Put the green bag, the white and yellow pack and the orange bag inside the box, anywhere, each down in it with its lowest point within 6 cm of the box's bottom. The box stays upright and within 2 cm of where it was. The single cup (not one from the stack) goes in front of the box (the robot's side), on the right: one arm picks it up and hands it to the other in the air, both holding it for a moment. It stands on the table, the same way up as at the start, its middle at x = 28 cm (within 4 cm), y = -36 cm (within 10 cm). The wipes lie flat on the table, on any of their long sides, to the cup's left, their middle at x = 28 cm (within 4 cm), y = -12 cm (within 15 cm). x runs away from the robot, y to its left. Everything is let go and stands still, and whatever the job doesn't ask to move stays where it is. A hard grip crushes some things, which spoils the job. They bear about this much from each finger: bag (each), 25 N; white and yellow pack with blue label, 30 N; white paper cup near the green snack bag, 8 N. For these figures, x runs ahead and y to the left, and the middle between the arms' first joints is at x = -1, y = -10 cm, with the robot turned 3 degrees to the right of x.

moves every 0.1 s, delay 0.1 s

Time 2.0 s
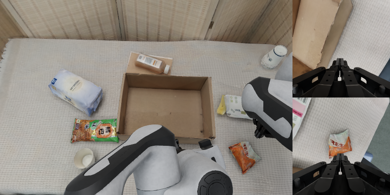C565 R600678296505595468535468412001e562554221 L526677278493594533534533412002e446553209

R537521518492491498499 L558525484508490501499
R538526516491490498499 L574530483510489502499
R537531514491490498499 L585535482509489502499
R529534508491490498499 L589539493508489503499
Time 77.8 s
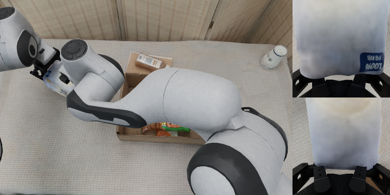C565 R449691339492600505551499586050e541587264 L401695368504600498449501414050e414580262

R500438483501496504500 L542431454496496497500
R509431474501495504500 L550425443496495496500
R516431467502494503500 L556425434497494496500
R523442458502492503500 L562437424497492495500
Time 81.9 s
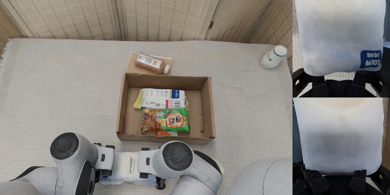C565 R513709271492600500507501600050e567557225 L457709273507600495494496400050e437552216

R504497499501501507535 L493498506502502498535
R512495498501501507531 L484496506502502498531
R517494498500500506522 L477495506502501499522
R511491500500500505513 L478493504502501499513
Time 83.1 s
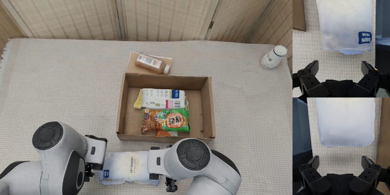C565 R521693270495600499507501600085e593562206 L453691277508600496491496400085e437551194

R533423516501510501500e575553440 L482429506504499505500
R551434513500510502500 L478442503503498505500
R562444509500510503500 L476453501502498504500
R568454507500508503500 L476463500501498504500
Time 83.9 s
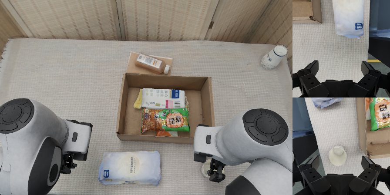C565 R557666275501600498521502598085e613581174 L445665281502600499492500400085e439556171

R549477508503503501500 L484482499
R530484507502502501500e512523488 L488488498
R516490507e512519497 L491492497
R507493506 L493495496
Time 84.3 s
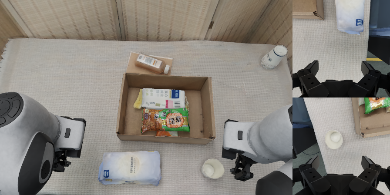C565 R568662275501600498524501597085e614585167 L442661282501600500494500400085e440557170

R503495506 L493497496
R503496507 L493497496
R503495507 L493497496
R502496506 L494497497
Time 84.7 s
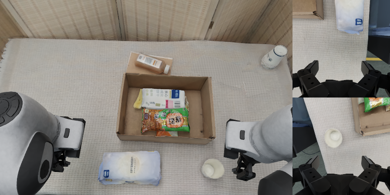C565 R569661276501600499524501597085e615586167 L442661282501600499493499400085e440557169

R500496504 L496498498
R499498502 L499499498
hold
L501502499
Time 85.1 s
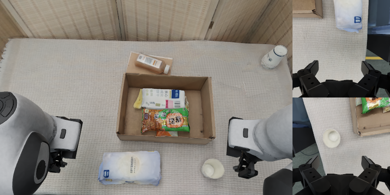C565 R569660277499600500523500597085e617589167 L440660281500600500492500400085e441558168

L501502499
L501502499
L500502499
hold
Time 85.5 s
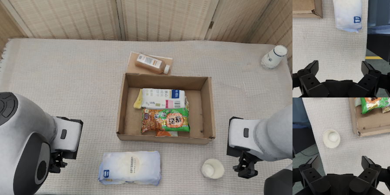C565 R569660277499600500524500597085e617590167 L441660281500600499492499400085e441558168

hold
hold
hold
hold
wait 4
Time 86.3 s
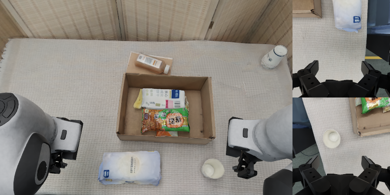C565 R569661277500600500524501597085e617589167 L440660281500600499492499400085e441558168

hold
hold
hold
hold
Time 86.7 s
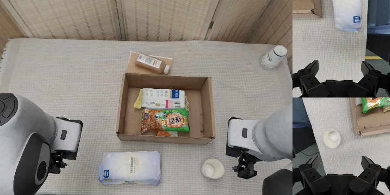C565 R569661277500600499524501597085e617589167 L440660281500600499492499400085e441558168

hold
hold
hold
hold
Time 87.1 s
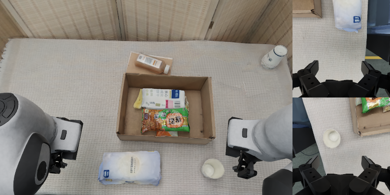C565 R569661277500600500524500597085e617589167 L440660281500600499492499400085e441558168

done
